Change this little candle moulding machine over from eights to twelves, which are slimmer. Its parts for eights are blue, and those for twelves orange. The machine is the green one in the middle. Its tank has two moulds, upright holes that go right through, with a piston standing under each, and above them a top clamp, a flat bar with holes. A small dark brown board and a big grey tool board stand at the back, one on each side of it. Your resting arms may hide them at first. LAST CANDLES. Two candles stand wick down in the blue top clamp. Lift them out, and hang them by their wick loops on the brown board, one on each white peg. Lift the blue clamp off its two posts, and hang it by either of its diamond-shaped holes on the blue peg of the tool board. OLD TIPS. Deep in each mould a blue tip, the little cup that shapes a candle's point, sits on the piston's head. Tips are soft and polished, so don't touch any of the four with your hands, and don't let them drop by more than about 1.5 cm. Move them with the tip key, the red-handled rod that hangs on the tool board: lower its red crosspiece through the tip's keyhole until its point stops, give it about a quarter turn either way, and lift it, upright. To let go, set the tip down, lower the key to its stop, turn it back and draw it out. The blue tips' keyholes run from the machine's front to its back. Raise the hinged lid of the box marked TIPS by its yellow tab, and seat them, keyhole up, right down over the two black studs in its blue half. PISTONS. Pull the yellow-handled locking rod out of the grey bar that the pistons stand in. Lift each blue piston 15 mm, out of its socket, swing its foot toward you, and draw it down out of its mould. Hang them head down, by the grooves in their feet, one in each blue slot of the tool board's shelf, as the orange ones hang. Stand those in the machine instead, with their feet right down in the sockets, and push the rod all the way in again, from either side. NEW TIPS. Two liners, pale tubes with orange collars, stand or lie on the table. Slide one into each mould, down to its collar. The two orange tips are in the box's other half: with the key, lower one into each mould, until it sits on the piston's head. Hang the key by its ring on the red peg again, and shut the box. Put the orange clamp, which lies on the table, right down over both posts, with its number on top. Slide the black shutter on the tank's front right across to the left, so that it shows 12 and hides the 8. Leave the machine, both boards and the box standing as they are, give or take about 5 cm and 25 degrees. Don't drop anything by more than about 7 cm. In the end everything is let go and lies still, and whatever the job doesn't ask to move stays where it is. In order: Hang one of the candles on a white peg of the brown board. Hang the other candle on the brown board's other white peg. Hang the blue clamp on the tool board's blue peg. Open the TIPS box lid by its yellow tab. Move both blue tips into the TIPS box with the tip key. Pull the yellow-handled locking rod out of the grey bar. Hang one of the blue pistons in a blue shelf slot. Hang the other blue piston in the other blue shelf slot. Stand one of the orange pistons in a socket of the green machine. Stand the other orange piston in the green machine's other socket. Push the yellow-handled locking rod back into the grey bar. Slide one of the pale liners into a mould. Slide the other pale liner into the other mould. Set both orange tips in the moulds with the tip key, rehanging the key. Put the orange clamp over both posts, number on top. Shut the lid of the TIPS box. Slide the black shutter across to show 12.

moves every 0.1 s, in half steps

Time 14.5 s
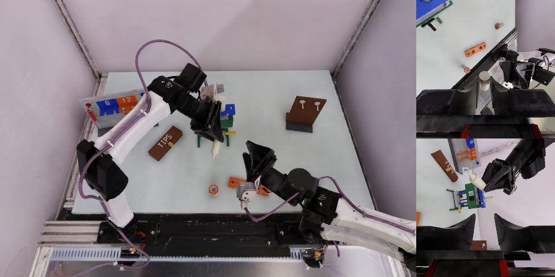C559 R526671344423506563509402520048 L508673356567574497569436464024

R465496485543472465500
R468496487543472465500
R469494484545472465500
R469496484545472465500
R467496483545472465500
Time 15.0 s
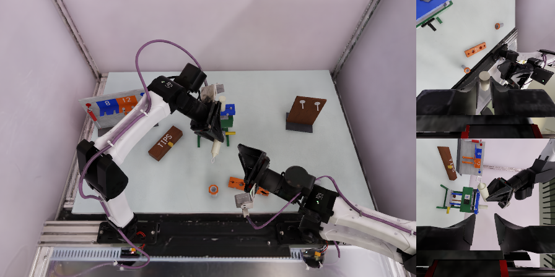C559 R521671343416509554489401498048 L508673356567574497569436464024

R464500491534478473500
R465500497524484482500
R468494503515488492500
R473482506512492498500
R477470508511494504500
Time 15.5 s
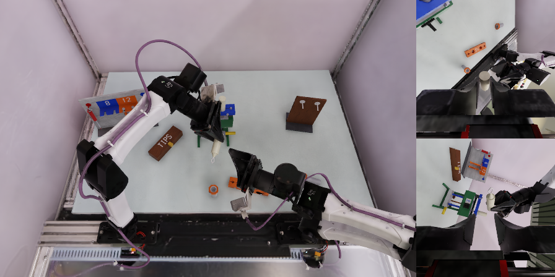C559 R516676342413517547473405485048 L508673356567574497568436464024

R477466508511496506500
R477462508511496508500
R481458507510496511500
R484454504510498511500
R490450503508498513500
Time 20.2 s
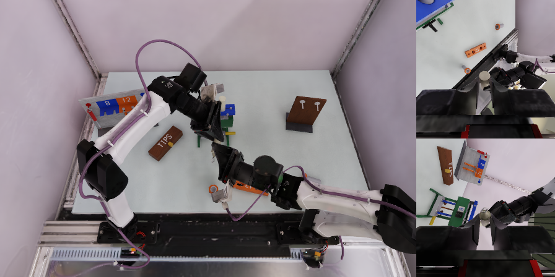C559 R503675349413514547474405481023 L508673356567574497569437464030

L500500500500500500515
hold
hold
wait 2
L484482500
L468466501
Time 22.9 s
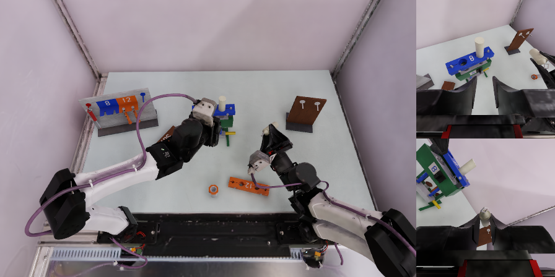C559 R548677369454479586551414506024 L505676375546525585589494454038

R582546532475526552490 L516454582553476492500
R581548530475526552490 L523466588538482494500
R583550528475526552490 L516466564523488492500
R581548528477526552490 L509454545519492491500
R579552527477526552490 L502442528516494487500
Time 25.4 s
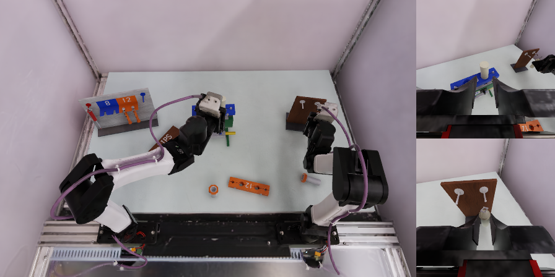C559 R602707399527517595596498473024 L508672387539505592592500461038

R505510519
R505512518
R503512510
R503512506
R502512502
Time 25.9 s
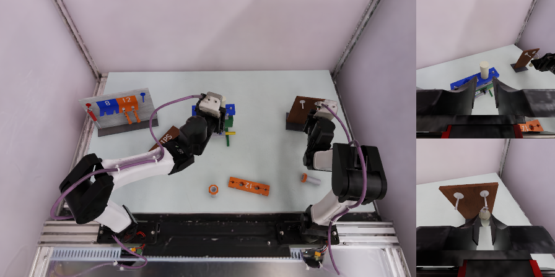C559 R602707402527517595596498473024 L508672387539505592592500461038

R502512502
R502512502
R502512502
R502510500
R500508500
R500504500
hold
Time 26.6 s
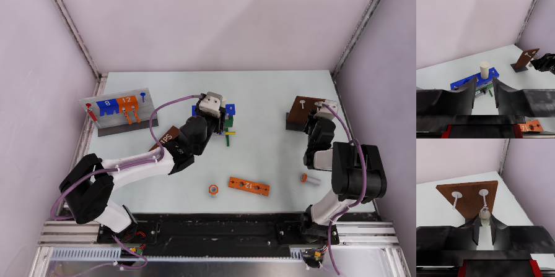C559 R602708402527518595596499473024 L508672387539505592592500461038

hold
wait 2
R502498500
R504496501502498502490
R502496502
R502496502
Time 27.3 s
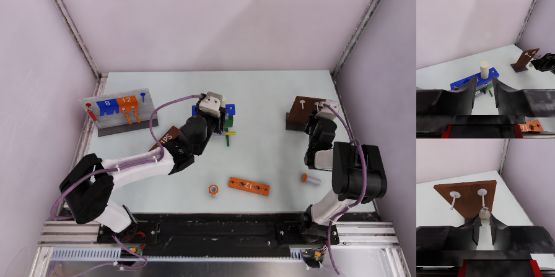C559 R603708402526519595596500473024 L508672387539505592592500461038

R498496502
R496496503
R498496502
R498496502
R498496502
R498496500
R498496500
R500496500
R500496500
R500496500
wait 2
R500496502
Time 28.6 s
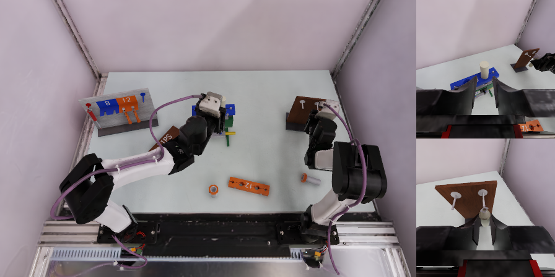C559 R603708402526518595597500474024 L508672387539505592592500461038

R500496502
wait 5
R500496502
R503494504
R503496504500502500490
R503498504
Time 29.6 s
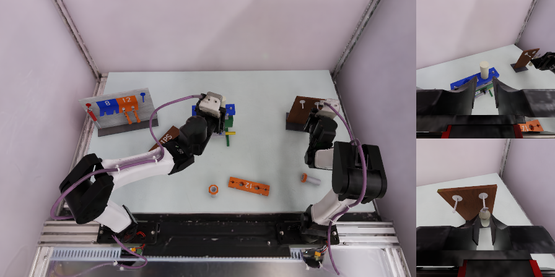C559 R603707403525517595597501474024 L508672387539505592592500461038

R503504504
R503506506
R503506508
R503506510
R503508510
R503508510
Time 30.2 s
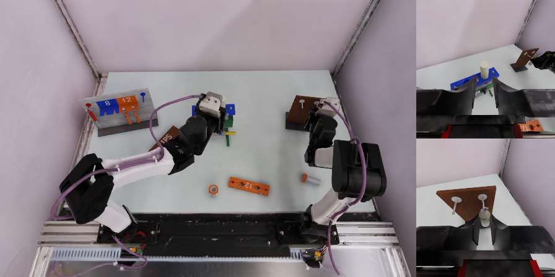C559 R603706404526516595597501474024 L508672387539505592592500461038

R504510512
R502512516
R502514516
R502516514
R503516506
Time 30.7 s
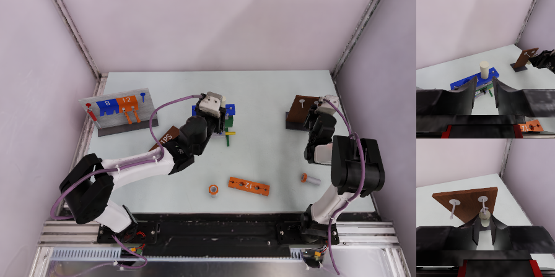C559 R604708407526517595597501474024 L508672387539505592592500461038

R502510502
R502504500
hold
hold
R500502500500500500515 L504500514
R500502500500500500515 L510502525
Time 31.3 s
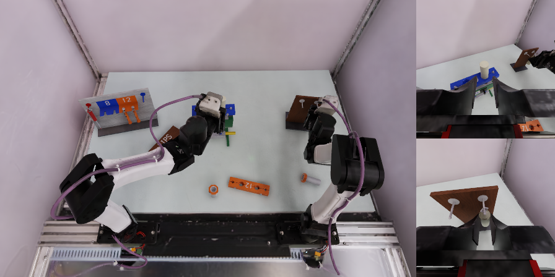C559 R604708407526517595597501474030 L509673387539506592592500461038

R500504500500500500514 L513500534
R500506498 L516486540
R495504482 L518464542507500493500
R491500467 L522454539509502491500
R491500467 L518456528507502491500
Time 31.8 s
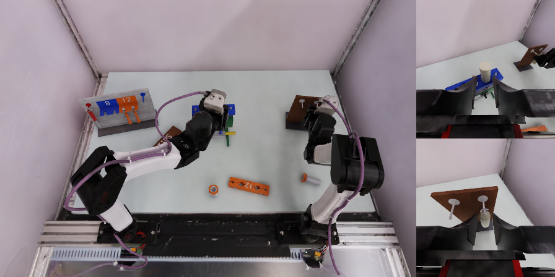C559 R604708407526517595597501474037 L510677393537510593593502463038

R489498455 L513460518507504491500
R489496455 L510460511507504491500
R489502451 L507460509507504493500
R490504459 L507460509507502493500
R488508463 L507460509507502493500
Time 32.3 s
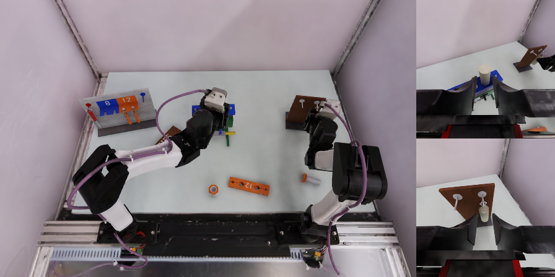C559 R603706402526515595597501474037 L511677393538509592593501462038

R489510465494500501500 L505464507507502493500
R488512463492500501500 L503476506505500495500
R488512461492500501500 L500488502
R488514461492500501500 L500494500
R488522461490500501500 L500494500
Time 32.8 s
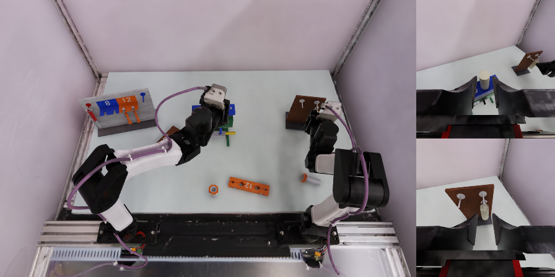C559 R602703399525513596597502474037 L512673395538506592592499462038

R491526467488500502500
R492528473488500502500
R492526477488500500500
R494526477490500500500
R494526477490500500500
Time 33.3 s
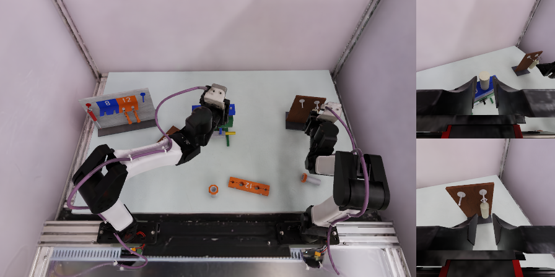C559 R602704398525514596597502474037 L512672395538505592592500462038

R494524477490502500500
R495522481492500499500
R496512488
R501506496
R502504498
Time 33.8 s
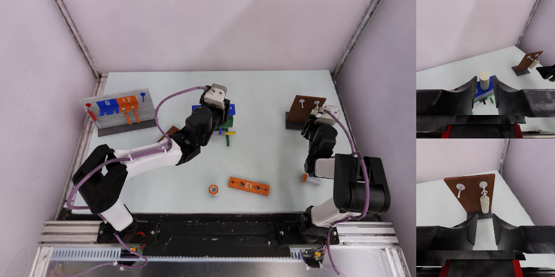C559 R601707395525518595597501475037 L512672395538505592592500462038

hold
hold
hold
R478484487500488500511 L500500500500502500462
R455468472498476498511 L500500500500502500462
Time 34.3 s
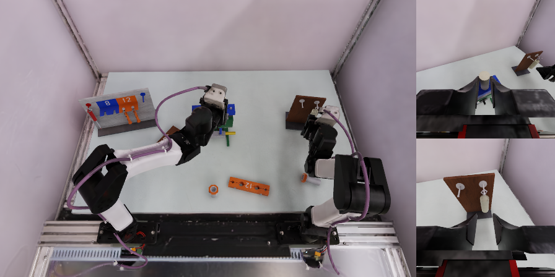C559 R600706394525518595597501475044 L512672395538505592592500462025

R445462468498468498508 L500500498500500500475
R430456466496460499500 L500500498500500500478
R424474463490456498500 L500500498500500500478
R424494463484458498500 L500500500500500500478
R421494459484456498500 L500492500
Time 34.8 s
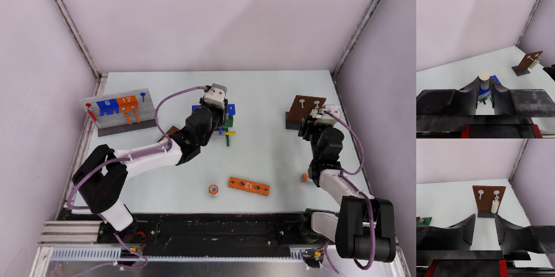C559 R590693388507513599600499493048 L512672395538505592592500462024

R419492460482454499500 L500482500
R426492463482456499500 L500476500
R422478463486454498500 L498470500
R420462466488454498500 L498464498
R425456469492456499500 L498458498
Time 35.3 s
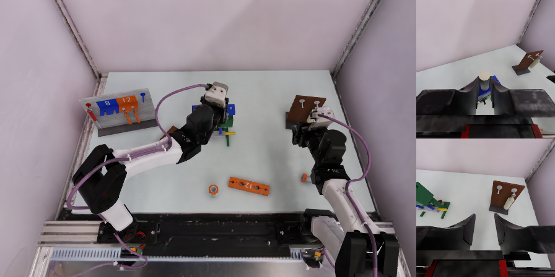C559 R580690380487520597599499513048 L512672395538507592592501462024

R417446462492452499500 L497436496
R410442453492448499500 L495418497503500495490
R399438444490442498500 L495402497505500495490
R394430439491438497500 L493402495
R402436442490442498500 L493438493
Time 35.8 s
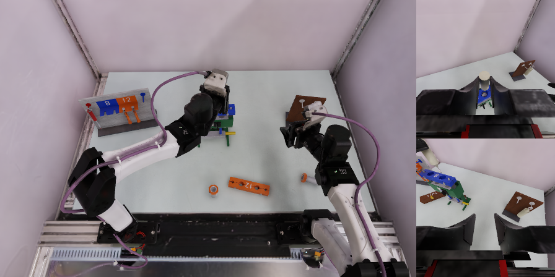C559 R563677372458521589590497543048 L512656396538502592592498462024

R413448446490448498500 L493476493
R426460452490454498500 L495504495495500507490
R448476465492466499500 L495512495493500507490
R457476470492472499500 L495506497
R462472475494476501500 L495502497
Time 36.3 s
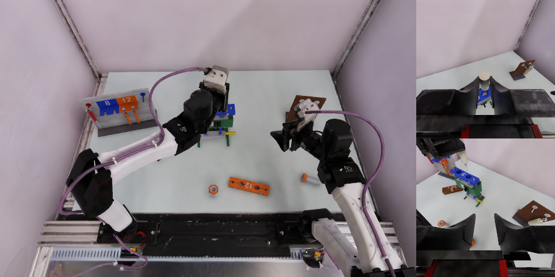C559 R554672365443525578580498560048 L512655395538505592592500462024

R460466476496476501500 L497496496
R463462479500476502500 L498492498
R469468482500480502500 L498490498
R474472486500482502500 L498490498
R474472486500482500500 L500492498
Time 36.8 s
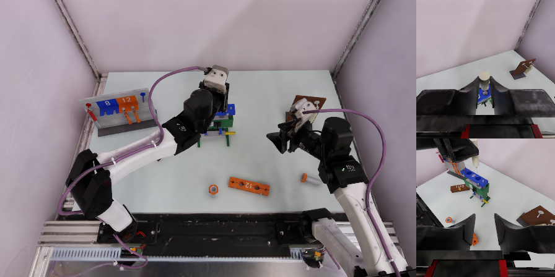C559 R549668361436525572575499566048 L512656395538506592592501462024

R474468488500482500500 L500496500
R472468488500482502500
R476474491500486502500
R481482495498488502500
R486484498498490502500
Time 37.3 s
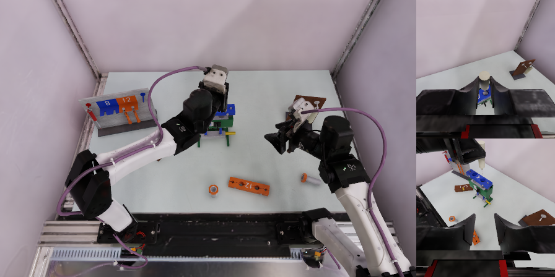C559 R547666360432526569571498570048 L511655395538506592592500462024

R488482500498492502500
R490482500500492502500
R490480500500492502500
R490482500500492502500
R494490499
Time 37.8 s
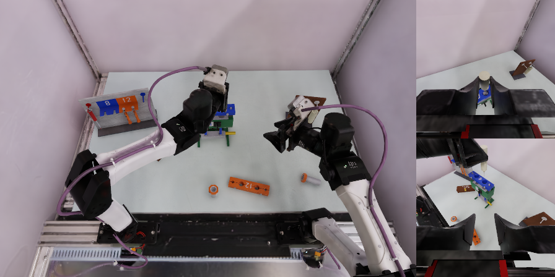C559 R546664360430525567569499572048 L511655395538506592592500462024

hold
hold
hold
hold
hold
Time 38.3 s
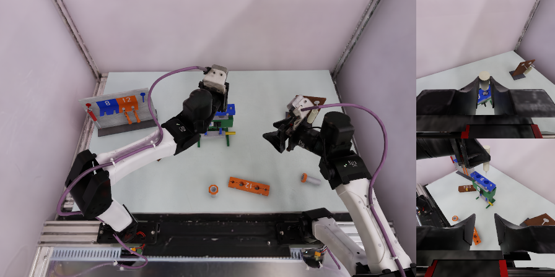C559 R545664359429525565568500574048 L511655395538505592592500462024

hold
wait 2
R490500498516496498500 L487508480485504496490
R479500495530490496500 L473510457470508490490
R473502494543486491500 L461514439457512486490
R469506495549484491500 L451512427451514483490
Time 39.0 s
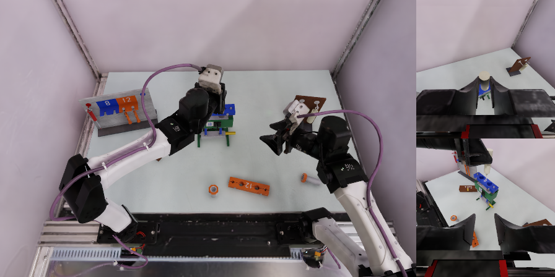C559 R542665357425521563562491578048 L509654390541512590591492460024

R472498500555488492500 L457518428445514484490
R472494504557488491500 L470534432441516487490
R472492504559490491500 L483546442438518489490
R475490506562490493500 L490552447436518489490
R475492506560490493500 L495548450435518487490
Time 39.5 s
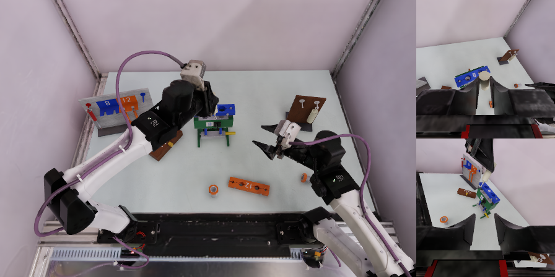C559 R536665355418506557552463577048 L503655382550532581586471458024

R476492504560490493500 L501540453437518485490
R474488500562488493500 L508538456437520485490
R471488496562488493500 L512546458435520485490
R469492495562486493500 L514554459433520488490
R467496493560486493500 L514556457431520488490
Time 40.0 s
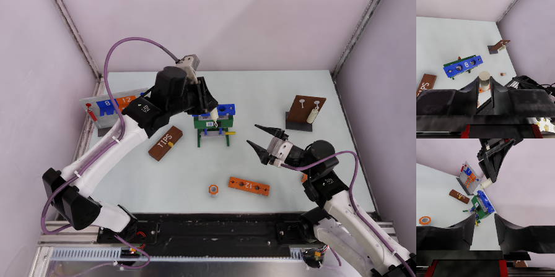C559 R531664355414493551544439566048 L503655379560545566579451462024

R467498493560484493500 L514548455431522488490
R468498489560484493500 L512540456433520486490
R470494486560484493500 L511536454433520486490
R469492482560482493500 L511536452433520486490
R467492481560482493500 L511534452433520484490
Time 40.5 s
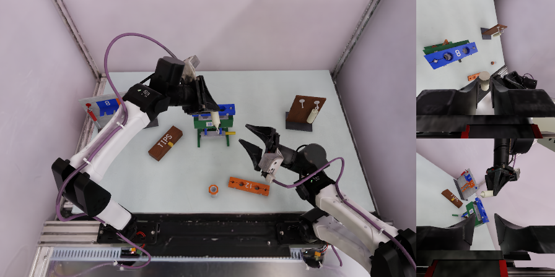C559 R524664354408484536532417545048 L505659375571557542569432475024

R466496479560482493500 L509532452433520484490
R459496484548486495500 L507530454437520485490
R459492486534490499500 L508522456445518486490
R460490492522494501500 L506518459452516489490
R469480497519500503500 L504514461458514490490
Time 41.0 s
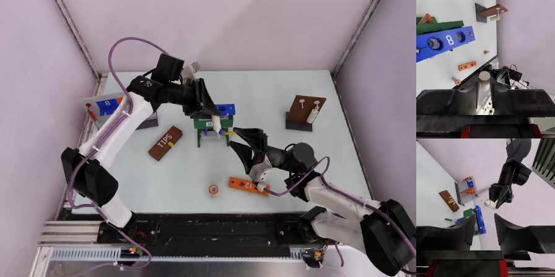C559 R516666353404484523523408531048 L506662372577559523562423488024

R482476505513504506500 L503510467467510493490
R493476509509506507500 L503514467460512492490
R501480510507508507500 L503518465450514489490
R503484510505508505500 L505520465441516487490
R503486510503508506500 L504522461433518484490
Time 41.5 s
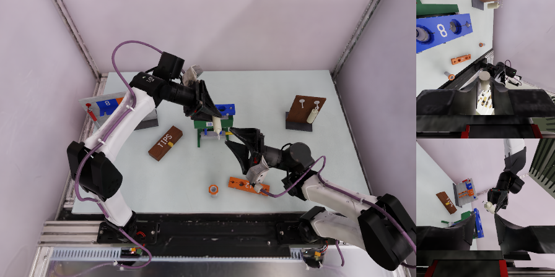C559 R514665352404482521523406526048 L507663370582557507557418499024

R503488510501506504500 L505518455431518482490
R501488508501506504500 L505510453430520480490
R501492504 L502502457445516484490
R500496502 L501496465458512488490
L498492470471508492490
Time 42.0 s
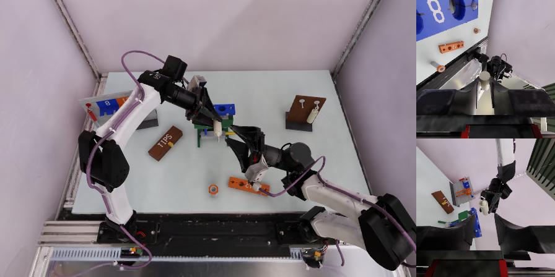C559 R514663353405480524526407525048 L508666367586550489551416516024

L498490474477506493490
L497494478479504497490
L497498478479504497490
L497498482482504499490
L498502486486502498490
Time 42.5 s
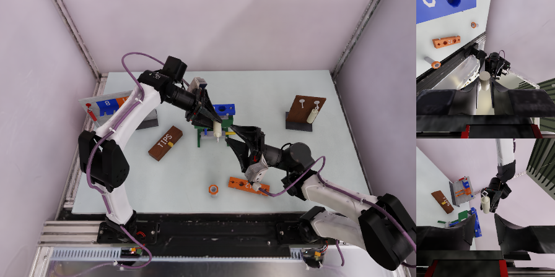C559 R514663354405480524526407525048 L508664364587548485550416519024

L499504492490502500490
L498504498
L498506500
L500506502
hold
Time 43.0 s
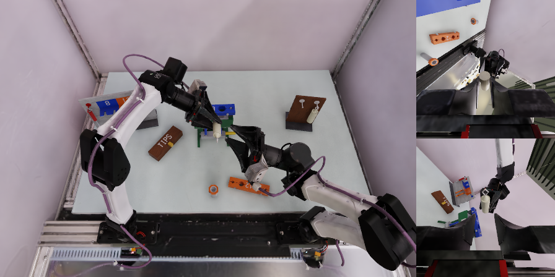C559 R514663354405480524526407525048 L508665363587547482550417524024

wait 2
R490498500
R478494499
R470492501
R467492507
R472500516495506497500
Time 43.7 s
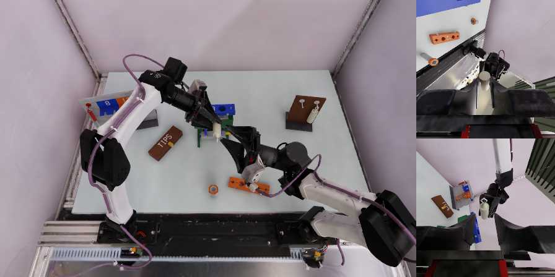C559 R510661352405479521526407525048 L508665363587547482550417524024

R475502520495508497500
R485506518497508496500
R484506517499506496500
R486508516499506496500
R484506515
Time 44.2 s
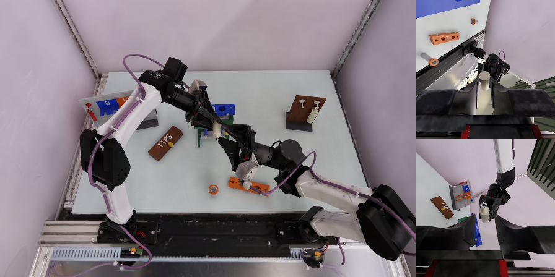C559 R507660353405479522526407526048 L508665364587546482550417524024

R482502515
R482502513
R482502513
R486504512
R492506511
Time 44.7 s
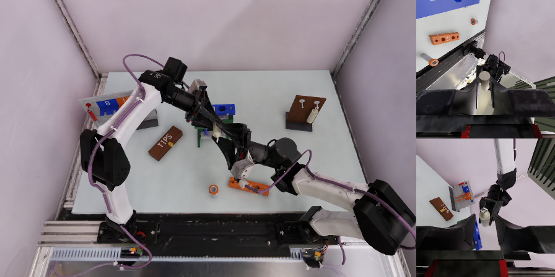C559 R504660354405480523526407527048 L508665364587546482550416523024

R496506511
R497504509
R497504509
R497504509
R497506507
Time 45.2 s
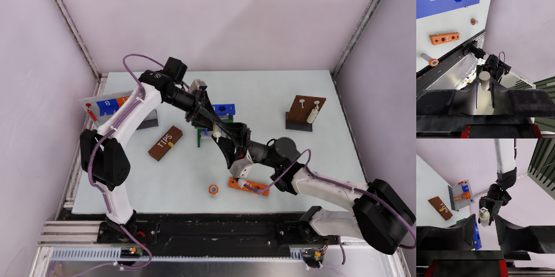C559 R504660355405480524526407526048 L508665364587546482550416523024

R497506505
R498504502
hold
hold
hold
